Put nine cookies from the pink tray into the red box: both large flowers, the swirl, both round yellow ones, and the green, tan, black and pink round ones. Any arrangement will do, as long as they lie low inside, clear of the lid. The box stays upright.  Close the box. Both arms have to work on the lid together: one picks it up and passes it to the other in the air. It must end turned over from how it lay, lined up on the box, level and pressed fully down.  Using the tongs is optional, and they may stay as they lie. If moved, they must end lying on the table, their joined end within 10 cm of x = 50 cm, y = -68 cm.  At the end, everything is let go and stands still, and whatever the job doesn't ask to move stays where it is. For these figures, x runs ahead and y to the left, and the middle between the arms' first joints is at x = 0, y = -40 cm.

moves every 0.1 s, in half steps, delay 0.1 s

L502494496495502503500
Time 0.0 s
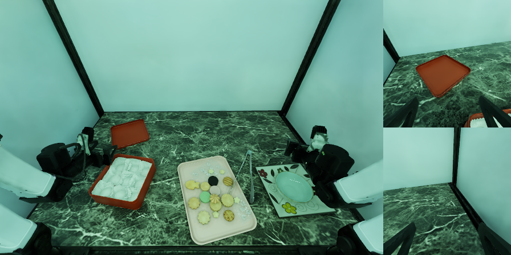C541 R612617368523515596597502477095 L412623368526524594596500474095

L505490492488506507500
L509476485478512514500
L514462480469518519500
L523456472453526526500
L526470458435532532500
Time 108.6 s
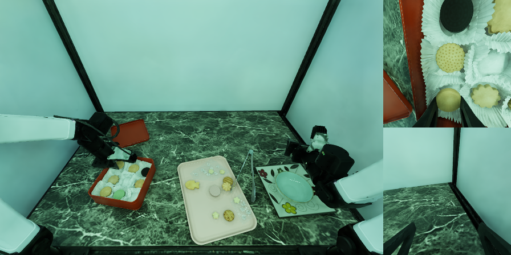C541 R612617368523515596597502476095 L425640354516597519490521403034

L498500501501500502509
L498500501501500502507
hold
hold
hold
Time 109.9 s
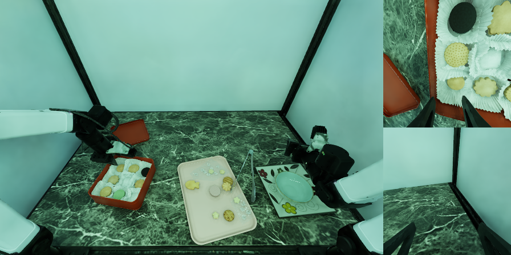C541 R612617368523515596597502476095 L425631357515597520490521403043

L645414514486476492500
L666456499479470492500
L669480488474464492500
L665488474477460493500
L665486471480458494500
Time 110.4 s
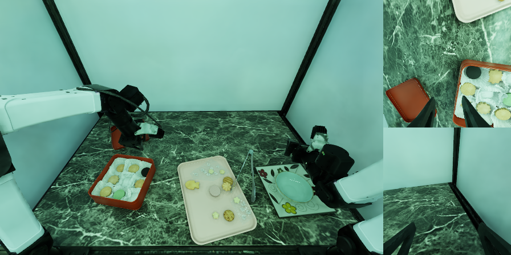C541 R612617368523515596597502476095 L455619362518597517499518402043

L664490458482458494500
L665498448484458493500
L658506432483460496500
L653510420483460496500
L647516410486460497500
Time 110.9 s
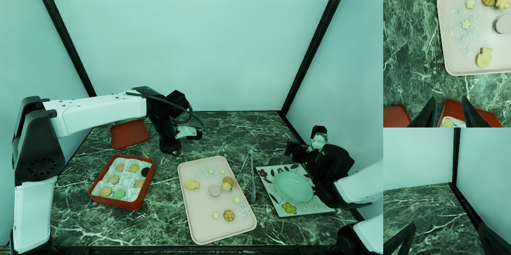C541 R612617368523515596597502476095 L489620354519597512516509402043

L639522401486460499500
L623532394487462501500
L611536394487464501500
L577546411487470506500
L553550430489474509500
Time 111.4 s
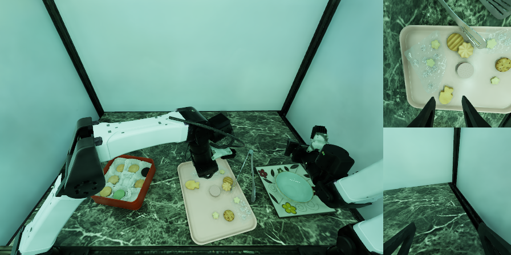C541 R612617368523515596597502476095 L516629334517598507530502405043

L525544461492480510500
L506536480495484510500
L499516494499488506500
L501496497501492502500
L503488498
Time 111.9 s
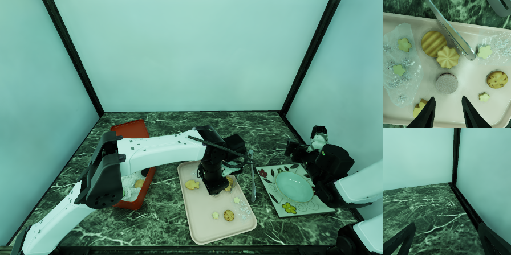C541 R612617368523515596597502476095 L520639327510599504538499408043

L503488498
L502488499
L502488499
L502488499
L502488499
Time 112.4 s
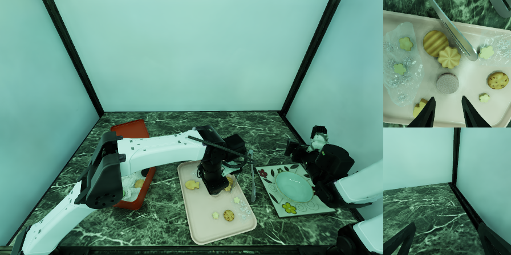C541 R612617368523515596597502476095 L520639327510599504540500408043

L503488501
L502490499
L502494499
hold
hold
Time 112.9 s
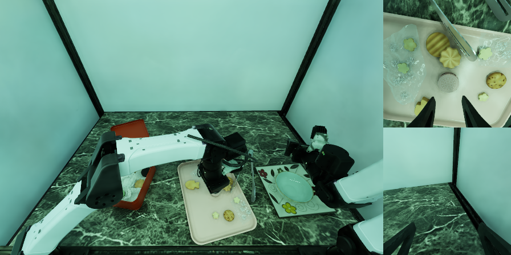C541 R612617368523515596597502476095 L521637327511599505541500409043

hold
hold
L504514500500502500511
L509524499500502500511
L512532500500502500508
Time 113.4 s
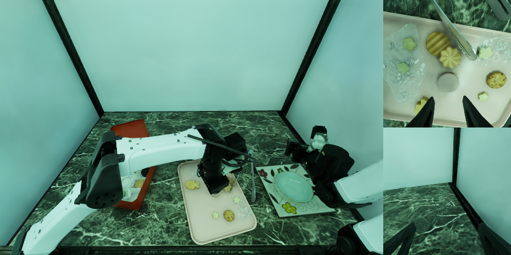C541 R612617368523515596597502476095 L520637327510599505541500409049

L513538502
L514540501
L513538502
L510536501
L510536501
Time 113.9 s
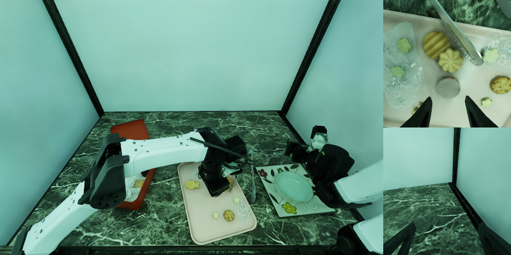C541 R612617368523515596597502476095 L521641328510599504541500409053

L506540499
L502540496
L502536496
L502530496
L502526496
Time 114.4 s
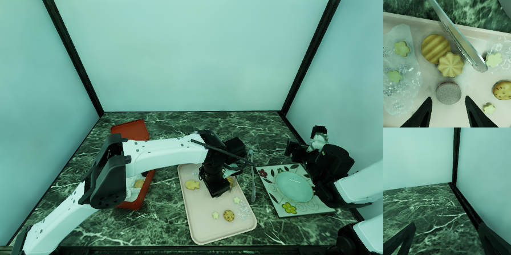C541 R612617368523515596597502476095 L522643328511599505541500409053

L501526497
L500526496
L500526496
L498520497
L499510498
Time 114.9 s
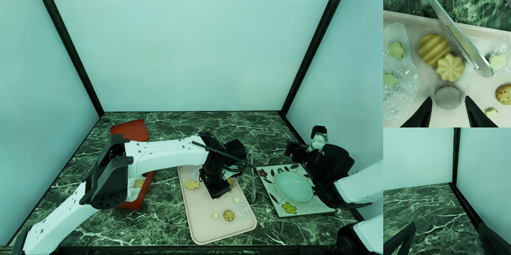C541 R612617368523515596597502476095 L522645328511599505540500409053

hold
L500494500
L500494500
L501494502
L500496500
L500496500
L500496500
L500496500
L500496500
L500496500
L500496500500500500473
L500496500500500500473
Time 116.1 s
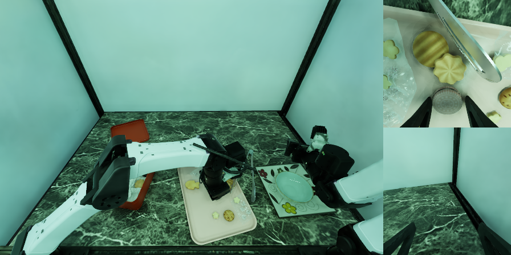C541 R612617368523515596597502476095 L522647328510599505540500408049

L500496500500500500482
L500496500500500500489
L500496500500500500489
L500496500500500500489
L506468501503500493490
L509442504504500488490
L515398505508500479490
L519358507513500471490
L504340518513500468490
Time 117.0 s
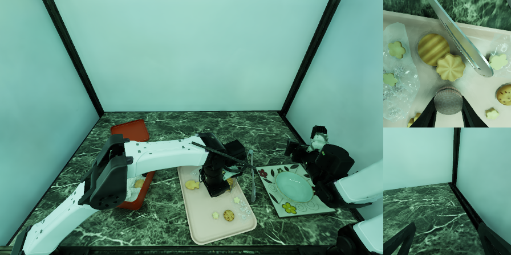C541 R612617368523515596597502476095 L522643328512599506540501409038

L486342527513500471490
L437376550511500484490
L397408570507500493490
L353440585505500504490
L335452591504502507490
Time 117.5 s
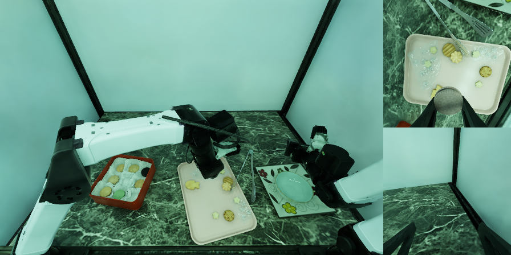C541 R612617368523515596597502476095 L515619334524596513540503408038

L327466571502504508490
L329474551501508506490
L326488527498510508490
L330494517497512507490
L331504503496512505490
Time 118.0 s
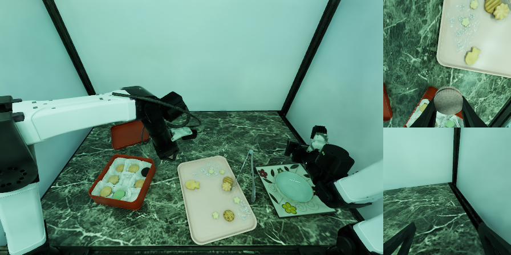C541 R612617368523515596597502476095 L479616345515598512542505409038

L332514490496512505490
L346522475495512503490
L361524465494512501490
L394526464494510499490
L416528467496510498490
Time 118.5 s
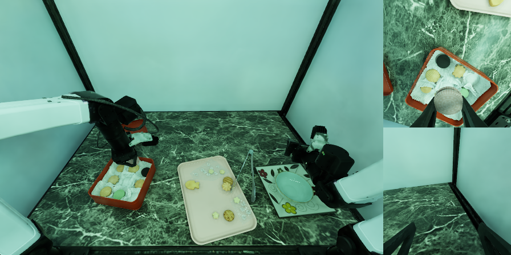C541 R612617368523515596597502476095 L445620341508599506540502408038

L452528480498508497490
L478526490500508496490
L496516500500506493490
L503508505502502492490
L503500505502500492490
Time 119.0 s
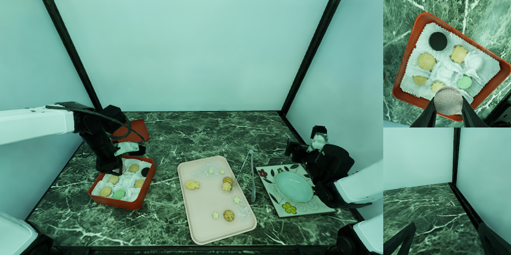C541 R612617368523515596597502476095 L436625336507600504536501407038

L503498505501500494490
L502496503
hold
hold
hold
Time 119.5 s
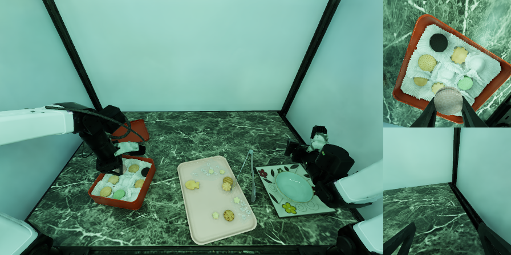C541 R612617368523515596597502476095 L436625337509600504535501406038

hold
hold
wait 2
L501512502
L501528502
L501550502
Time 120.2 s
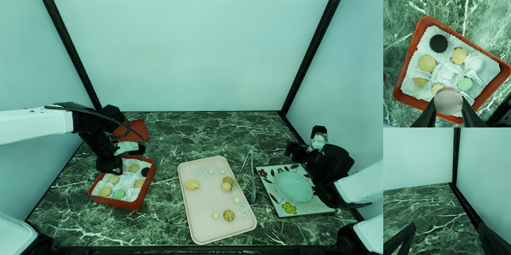C541 R612617368523515596597502476095 L436625337510599504536500407038

L500568500
L501574502
L503576505500498500490
L504568507
L504556507
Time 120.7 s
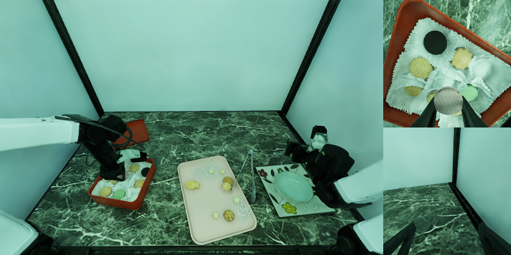C541 R612617368523515596597502476095 L436635336511599505536501407038

L502536508
L502526503
L500520500
L497520495494498501490
L496520493492498502490
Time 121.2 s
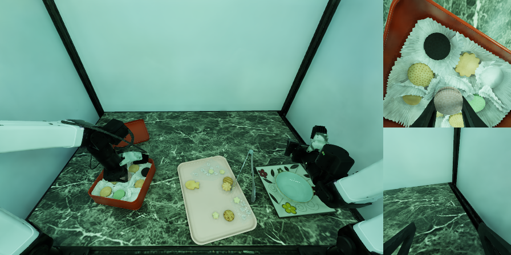C541 R612617368523515596597502476095 L437638338512599507536503407038

L496520490492498502490
L498518492493500504490
L499510494
hold
hold
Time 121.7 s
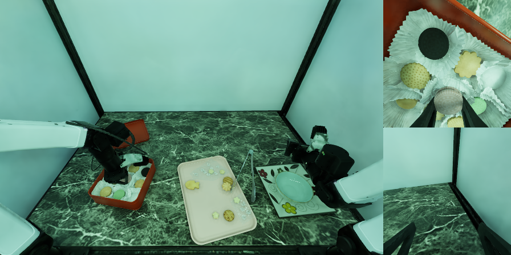C541 R612617368523515596597502476095 L436641337511599504536500407038

hold
hold
L500498500500500500514
L498498501500500500507
L498498501500498500505
hold
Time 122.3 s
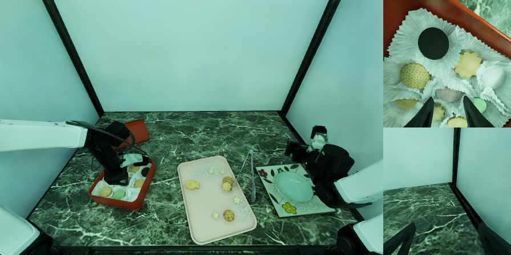C541 R612617368523515596597502476095 L436641337511599504536500407046

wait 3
L501488502
L502476503
L503446505
L504420510
L531396521507500496500
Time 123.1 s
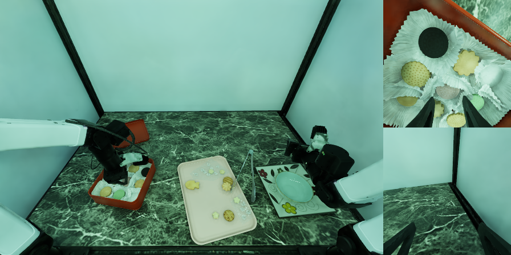C541 R612617368523515596597502476095 L436638337510599503536499407045

L556384527512500493500
L605406534516500488500
L641432535518500484500
L664468531516498481500
L673492530515496479500
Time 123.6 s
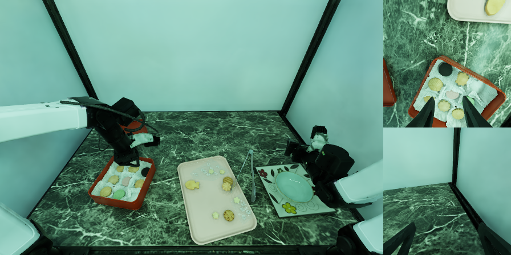C541 R612617368523515596597502476095 L453621344518598512534506406045

L681496528518494472500
L689488525522492468500
L694484515522492463500
L697484504520492460500
L697488489517492459500
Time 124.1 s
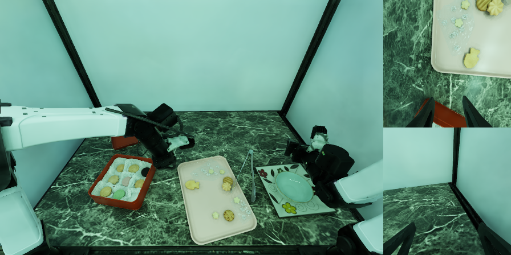C541 R612617368523515596597502476095 L486624343530594517533506406045

L695490477513494459500
L685494464508494460500
L676498458507494461500
L641512463505494469500
L614522472501494476500
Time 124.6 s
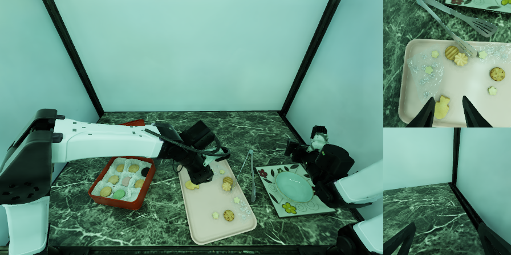C541 R612617368523515596597502476095 L518629333545588517532502405045

L575524492502492485500
L547520508503492489500
L531500516505494490500
L528484516507496489500
L528476516509498488500
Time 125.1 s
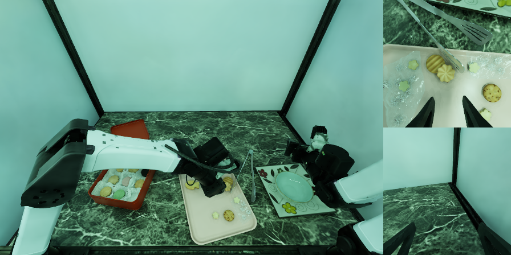C541 R612617368523515596597502476095 L526638328546588515534498406045

L527476517509498488500
L527476517509498488500
L526476515510498489500
L523478514508498490500
L517484508507498493500
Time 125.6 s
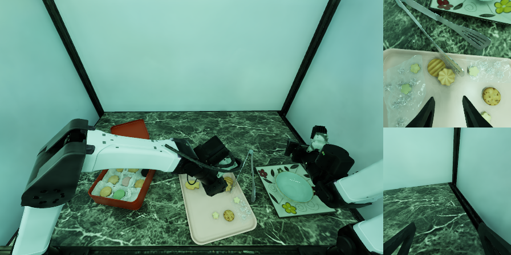C541 R612617368523515596597502476095 L528636330548586517535499406045

L508494502
hold
L500504496
L497506495
L496506498
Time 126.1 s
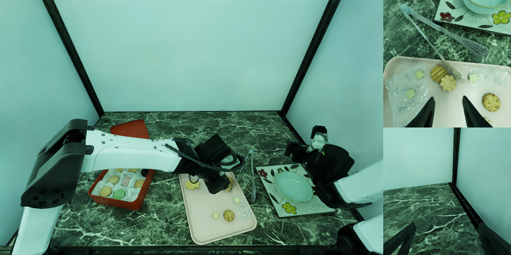C541 R612617368523515596597502476095 L530634331551584520535501406045

L496506498
L496506498
L496506498
L496506498
L496506498
L496506498
L503522501
L508536502
L514546503
L517540504
L518524506501502497500
L519508507
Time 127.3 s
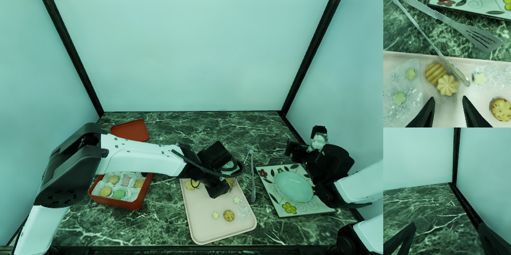C541 R612617368523515596597502476095 L530643330548586518535501406045

L521500511503502493500
L521498511503500493500
L522498512503500493500
L524498513503500493500
L522494512503500493500
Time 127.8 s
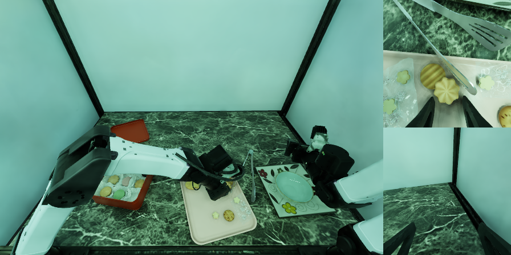C541 R612617368523515596597502476095 L531646331548586518535501406045

L518494510
L511494507
L509494506
L508494505
L508494505
L508494505
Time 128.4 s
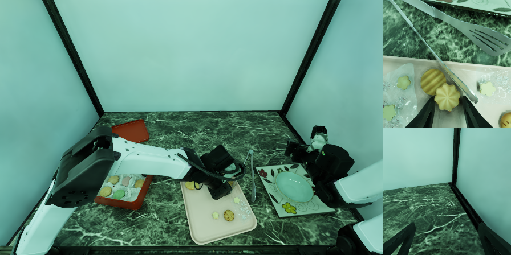C541 R612617368523515596597502476095 L533646332549585519535501406045

L505494504
L504494502
L501494502
L502494503
L502494503
L501496502
L501496502
L501496502
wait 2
L501498502500500500480
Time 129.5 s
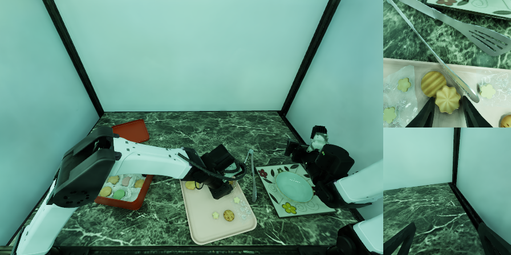C541 R612617368523515596597502476095 L534646332549585519535501406045

L500498500500500500480
L500498500500502500486
L500500500500502500492
L499500498500500500492
L499500498500502500492
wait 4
L501480497502502496490
L502458499503500493490
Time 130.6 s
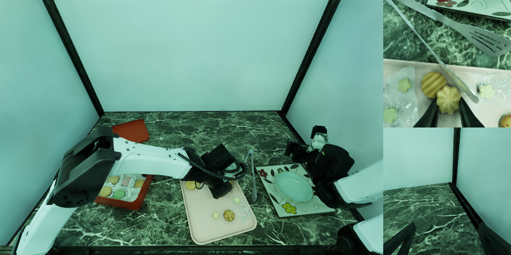C541 R612617368523515596597502476095 L534646332550585519535501406032

L502422499506500487490
L500386500508500479490
L477354509515506479490
L455340518519512481490
L407384531521530504490
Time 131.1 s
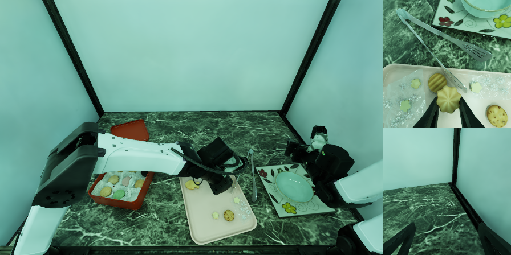C541 R612617368523515596597502476095 L534634332556580521534502406032

L360440551520542525490
L320502547515552544490
L301542531510560555490
L299552497500570554490
L304540475494578548490
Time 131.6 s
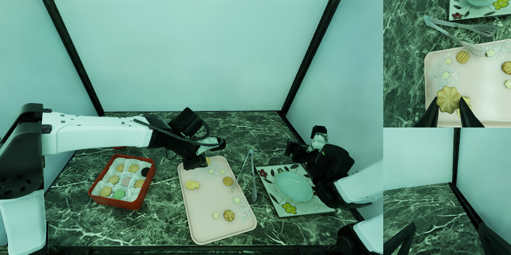C541 R612617368523515596597502476095 L510623344551584519512516402032

L307524456488582538490
L307514442481586530490
L310506419474586518490
L313498401467588508490
L331490385465582496490
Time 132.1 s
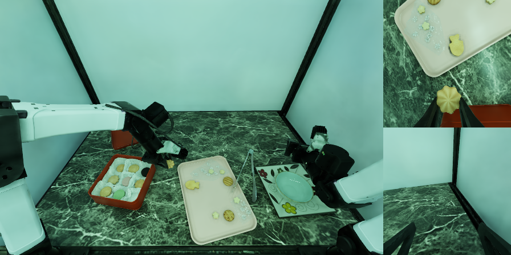C541 R612617368523515596597502476095 L476627344537593497468510406032

L353480379464578487490
L387476381467566480490
L414474386468556478490
L443484403471540480490
L464492421474526485490
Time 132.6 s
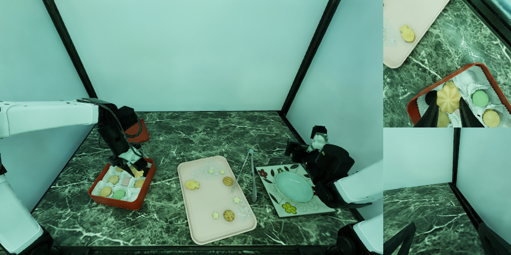C541 R612617368523515596597502476095 L452625333537589473436503423032

L479494438478516490490
L486492447481508495490
L489488455482504497490
L489490455481500500490
L489490455479500501490
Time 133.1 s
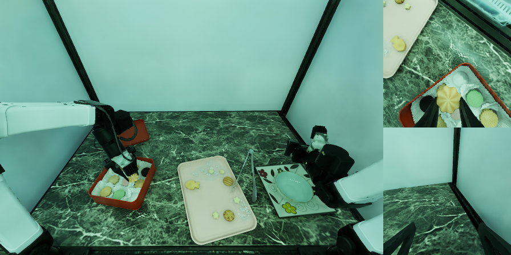C541 R612617368523515596597502476095 L450625330539586468429506430032

L487490456479498501490
L488490461482498502490
L491490470487498501490
L493492481491500501490
L496496490494500501490
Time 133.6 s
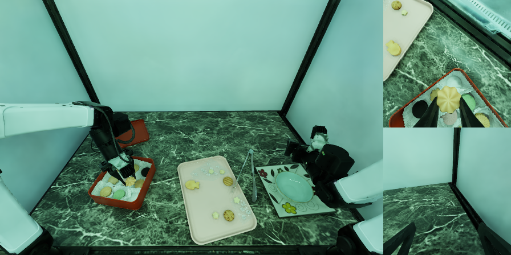C541 R612617368523515596597502476095 L449624325539584462429501429032

L498500497
hold
L500502504
L500504504
L500504504
L500502504
L500502504
L500502504
L500502504
L500502504
L500530504
L500554507504500502490
L499570506
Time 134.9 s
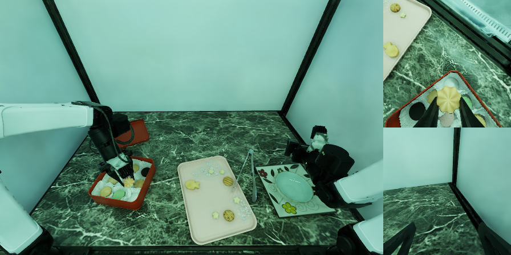C541 R612617368523515596597502476095 L449625324539583461429500429032

L498572504
L498560508
L499548506507500503490
L497540499506500501490
L494534494
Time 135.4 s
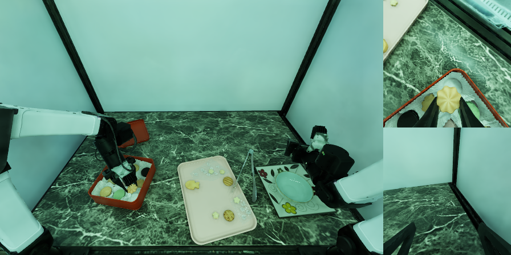C541 R612617368523515596597502476095 L449634324539583461429500429032

L495530491
L496528493
L496526493
L496526490
L496522493
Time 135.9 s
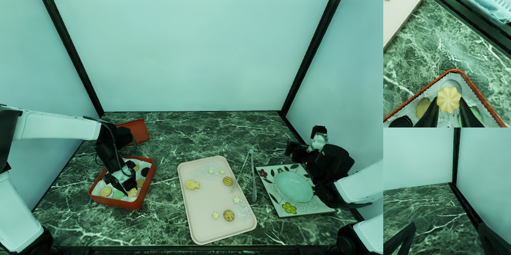C541 R612617368523515596597502476095 L448638323539583461429501429032

L497516495
L498512497
L498510497
L497510495
L496510493
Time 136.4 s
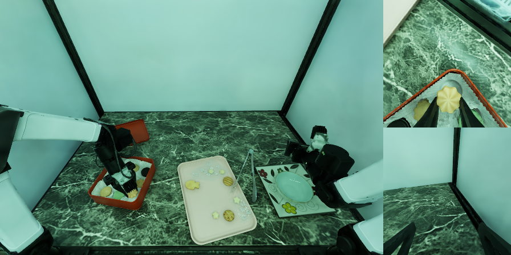C541 R612617368523515596597502476095 L448639322540584462429501429032

L497508495
L498506497
L497504499
hold
hold
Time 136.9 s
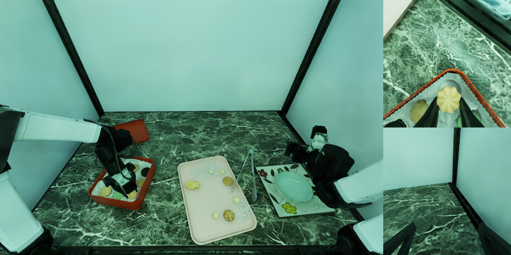C541 R612617368523515596597502476095 L448640322539584462430501429032

hold
hold
hold
L502500499500500500514
L502500499500500500509
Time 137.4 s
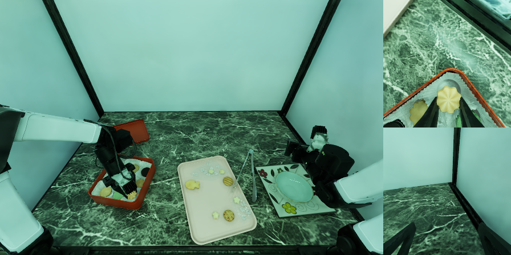C541 R612617368523515596597502476095 L448641322538584462430500429033

L502500499500500500507
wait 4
L501488502
L502476503
L503448505
L502420508
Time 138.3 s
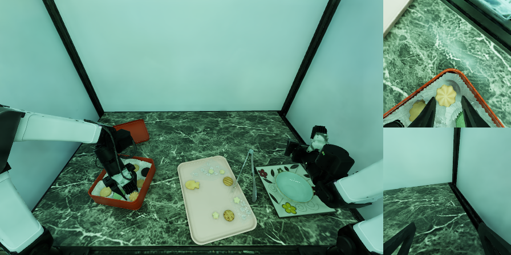C541 R612617368523515596597502476095 L448640322538584462430499429041

L499392536504486507500
L492376556506474513500
L479398600507446526500
L463428631506424534500
L444464654505404539500
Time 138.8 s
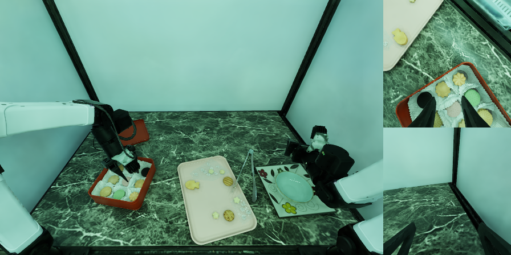C541 R612617368523515596597502476095 L449624333538588472439502421041

L435494666503396540500
L428508670505392535500
L424510678512390530500
L418512677516390526500
L416514673516394523500
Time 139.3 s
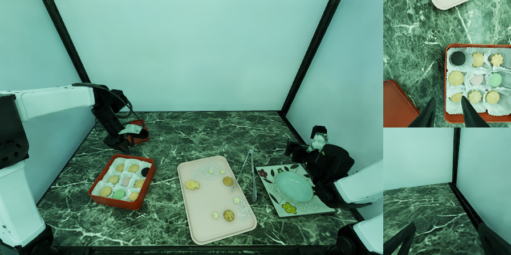C541 R612617368523515596597502476095 L438623362528596494494496400041

L428532638511412519500
L439546608505430516500
L458546566500456512500
L473538544498474508500
L483516534503486505500
